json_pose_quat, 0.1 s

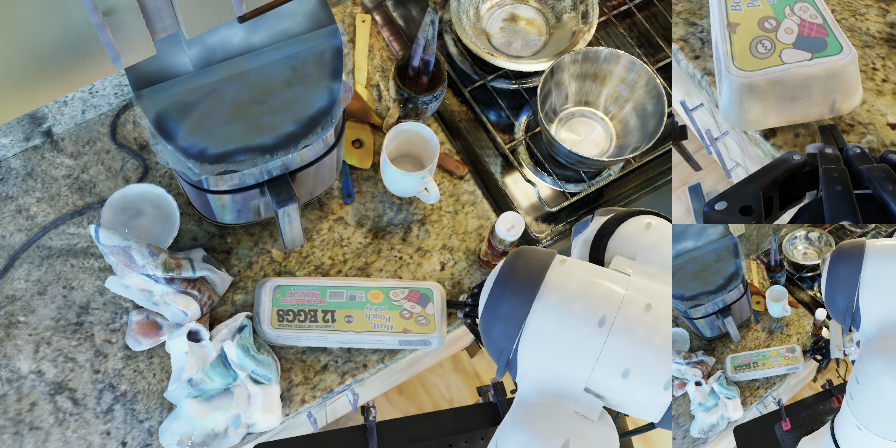R 342 -63 -3, 36 75 -56, 90 -43 1, 1. Camera 78 173 1284, 32 -6 -95, -18 -98 0
{"arm": {"position": [0.342, -0.063, -0.003], "rotation": [0.248, -0.747, -0.473, -0.397], "gripper": 0.001}}

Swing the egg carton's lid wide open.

{"arm": {"position": [0.343, -0.061, -0.015], "rotation": [0.246, -0.749, -0.476, -0.390]}}
